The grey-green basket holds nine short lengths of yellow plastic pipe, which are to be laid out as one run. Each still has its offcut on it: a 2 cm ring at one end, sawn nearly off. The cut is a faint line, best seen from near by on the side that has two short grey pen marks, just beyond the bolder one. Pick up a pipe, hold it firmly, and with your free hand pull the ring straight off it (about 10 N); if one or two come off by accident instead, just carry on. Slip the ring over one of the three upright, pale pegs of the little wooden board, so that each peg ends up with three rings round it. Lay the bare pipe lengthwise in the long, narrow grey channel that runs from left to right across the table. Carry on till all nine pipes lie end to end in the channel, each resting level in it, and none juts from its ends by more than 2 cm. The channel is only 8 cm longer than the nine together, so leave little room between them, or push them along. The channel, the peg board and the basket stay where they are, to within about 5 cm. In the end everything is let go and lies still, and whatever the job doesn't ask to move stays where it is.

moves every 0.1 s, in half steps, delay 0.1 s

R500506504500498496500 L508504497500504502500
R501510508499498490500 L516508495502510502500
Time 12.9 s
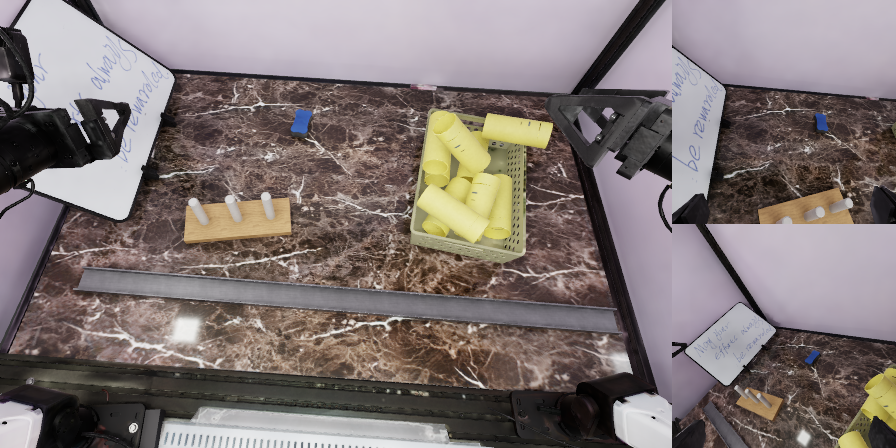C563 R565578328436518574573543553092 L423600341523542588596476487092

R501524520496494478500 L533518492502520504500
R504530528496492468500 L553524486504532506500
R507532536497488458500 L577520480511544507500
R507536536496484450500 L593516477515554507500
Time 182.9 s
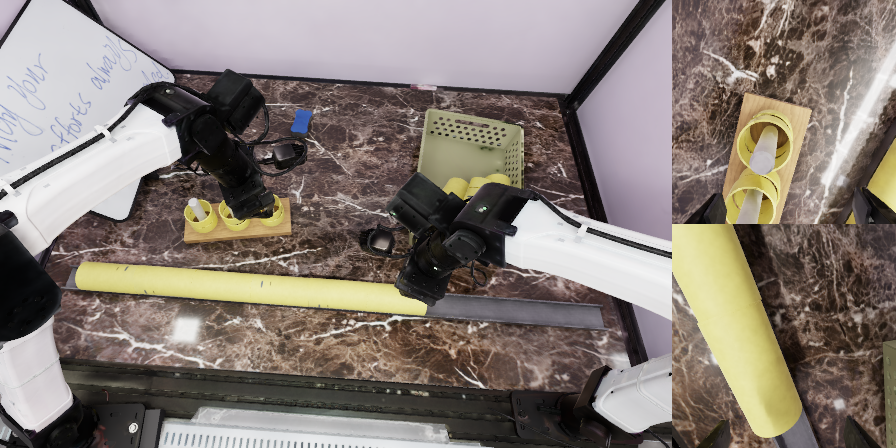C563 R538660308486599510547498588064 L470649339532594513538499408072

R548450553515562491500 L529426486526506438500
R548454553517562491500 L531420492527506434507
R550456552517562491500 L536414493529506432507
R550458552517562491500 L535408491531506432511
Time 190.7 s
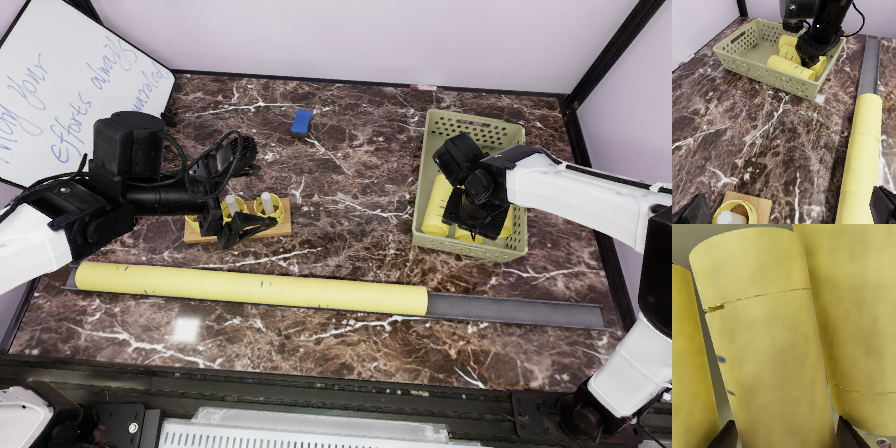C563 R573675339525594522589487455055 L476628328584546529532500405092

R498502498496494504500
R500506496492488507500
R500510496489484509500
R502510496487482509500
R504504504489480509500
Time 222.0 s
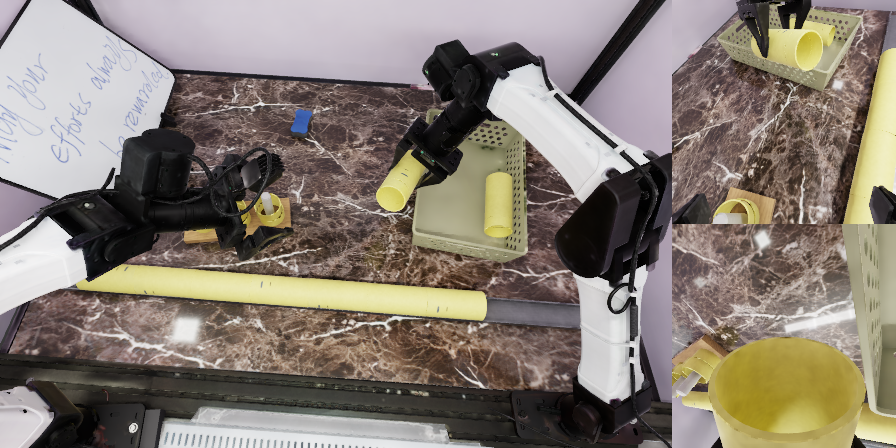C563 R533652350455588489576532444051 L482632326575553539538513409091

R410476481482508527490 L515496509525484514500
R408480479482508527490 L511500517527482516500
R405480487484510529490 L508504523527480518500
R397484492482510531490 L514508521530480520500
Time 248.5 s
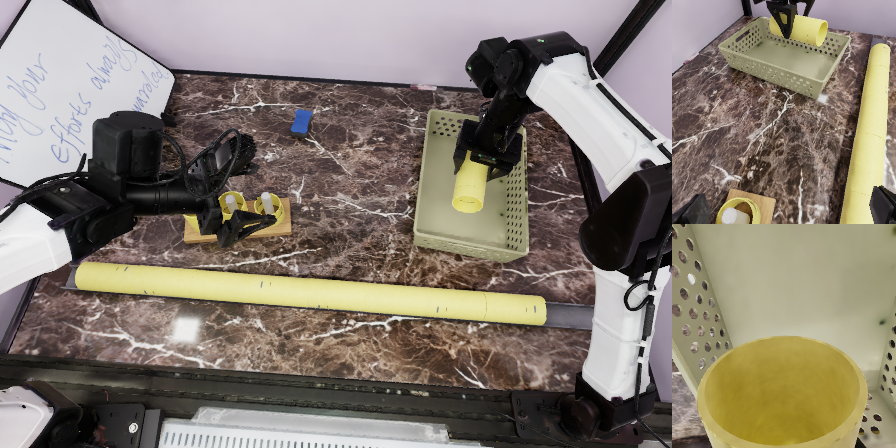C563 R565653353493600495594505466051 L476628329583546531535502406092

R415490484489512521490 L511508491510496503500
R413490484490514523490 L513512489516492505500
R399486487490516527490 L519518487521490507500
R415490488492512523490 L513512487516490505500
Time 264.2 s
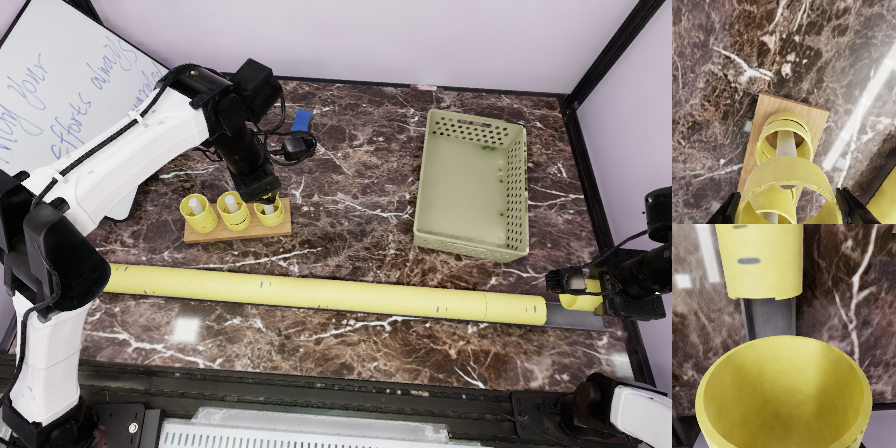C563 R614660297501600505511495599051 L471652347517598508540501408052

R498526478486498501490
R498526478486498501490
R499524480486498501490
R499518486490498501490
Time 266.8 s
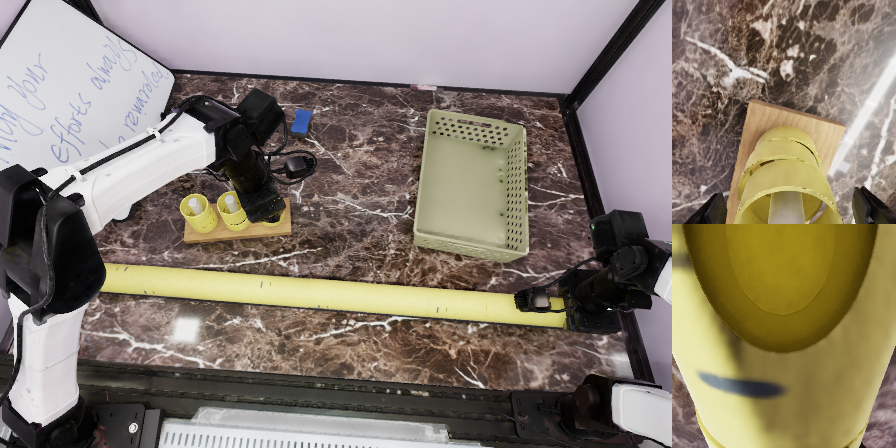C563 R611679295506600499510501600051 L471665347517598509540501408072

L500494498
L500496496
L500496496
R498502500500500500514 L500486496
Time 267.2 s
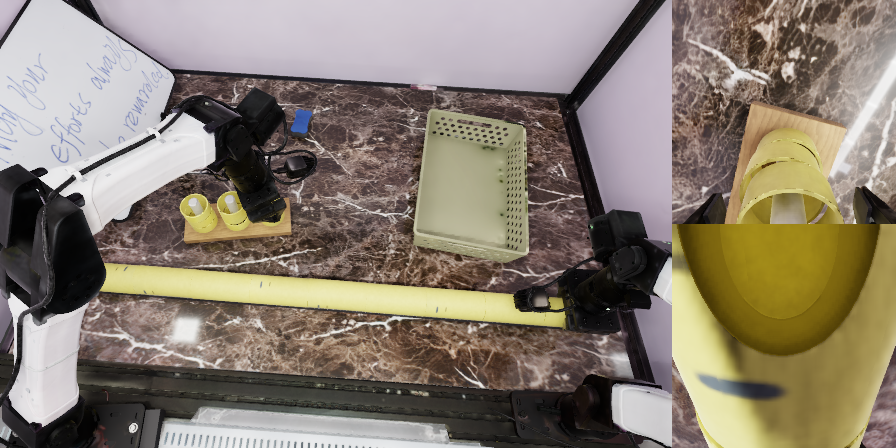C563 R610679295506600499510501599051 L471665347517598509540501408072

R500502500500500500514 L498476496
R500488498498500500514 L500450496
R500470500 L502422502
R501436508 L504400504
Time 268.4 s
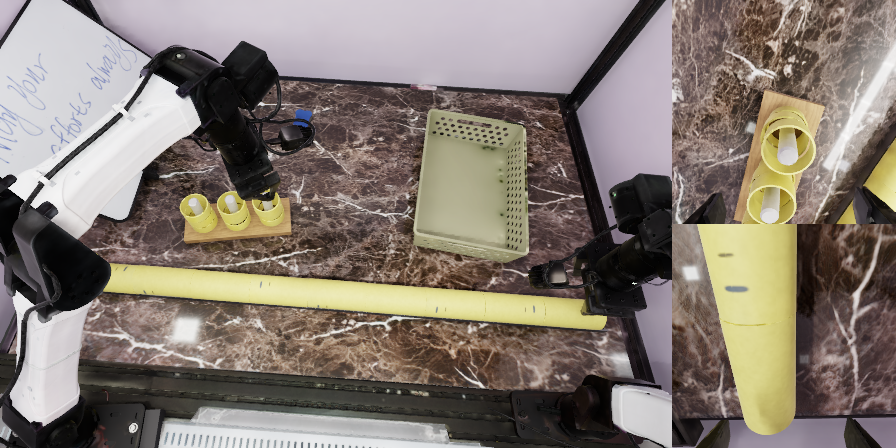C563 R610661299506600499511501599064 L471645347517598509540502408072

R501468508 L504504500
R501466510 L504506500
R501466512 L504508500
R501466512 L504506500
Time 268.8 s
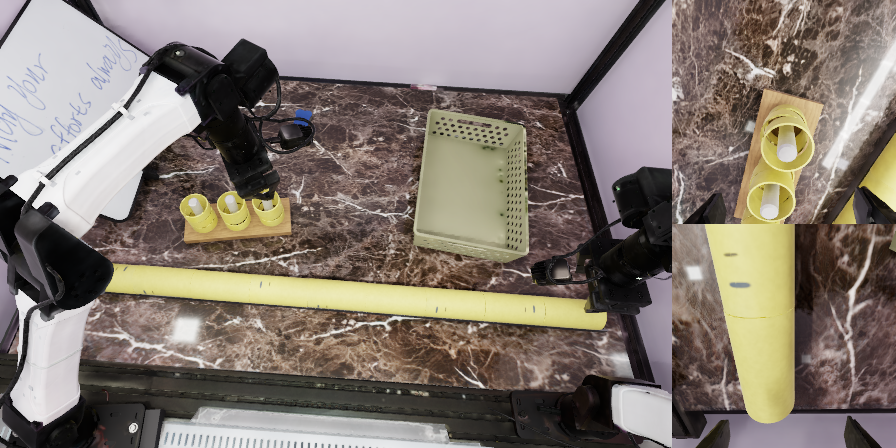C563 R610659300506600498511501599064 L471645347517598508540501408072

R501472508 L502502500
R500478506
R502482504
R502482506
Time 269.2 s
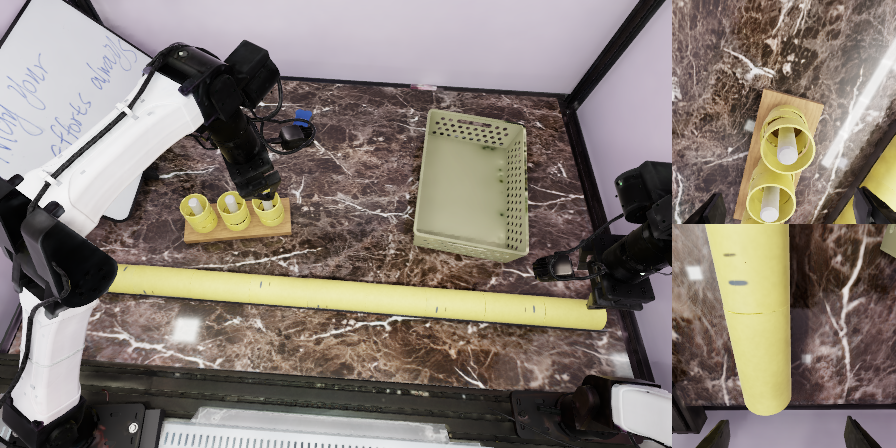C563 R610658300506600497511502599064 L471645347517598508540501408072

R502482506
R503482508
R502486506
R500492502
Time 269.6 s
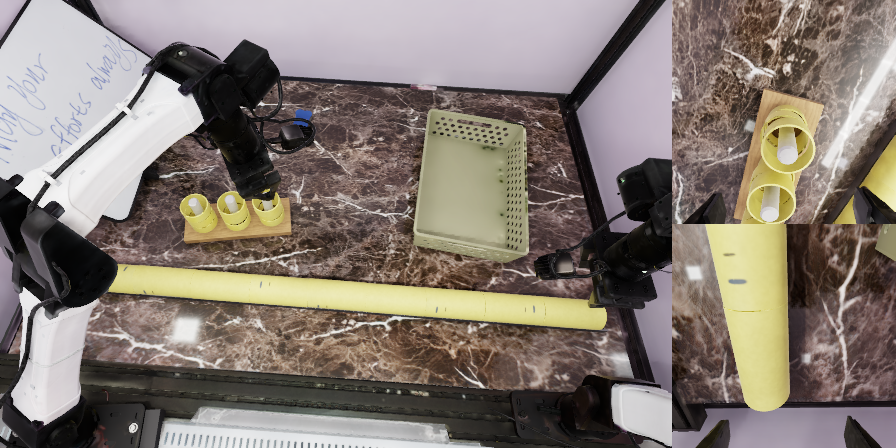C563 R610656301506600499511501599064 L471645347517598508540501408072

hold
hold
hold
hold
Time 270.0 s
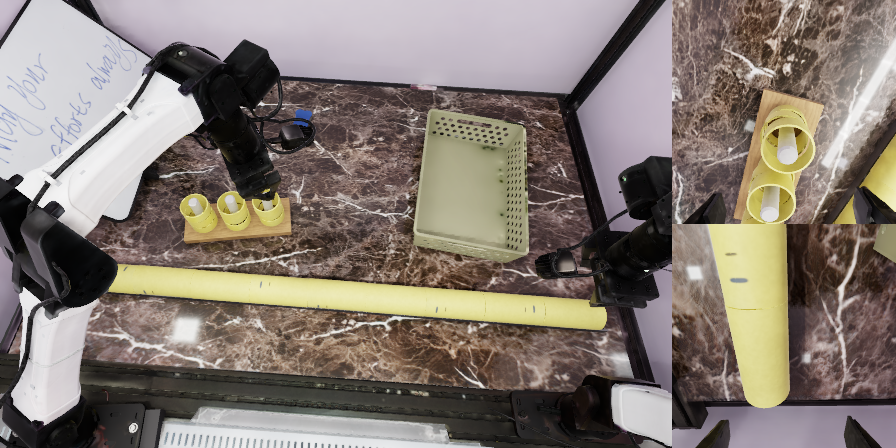C563 R610655301506600498511501599064 L471645347517598508540501408072

hold
hold
hold
hold
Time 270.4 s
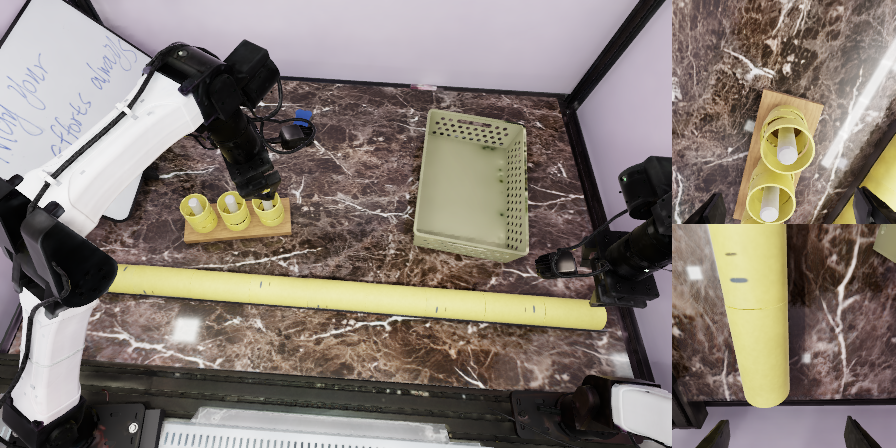C563 R610655301506600498511501599064 L471645347517598508540501408072

hold
hold
hold
hold
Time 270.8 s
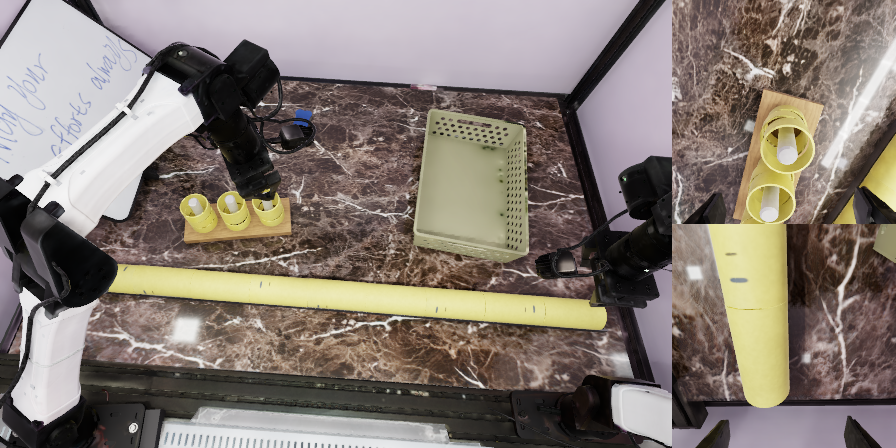C563 R610655301506600498511501599064 L471645347517598508540501408072

hold
hold
hold
hold
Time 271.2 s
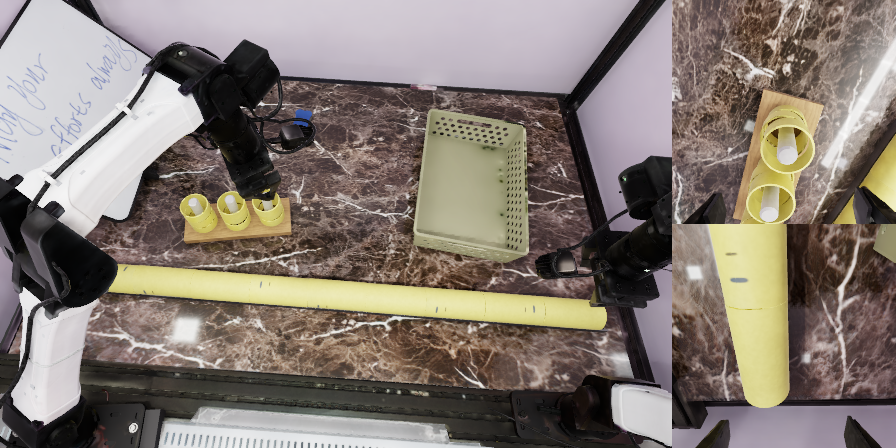C563 R610655301506600498511501599064 L471645347517598508540501408072

done
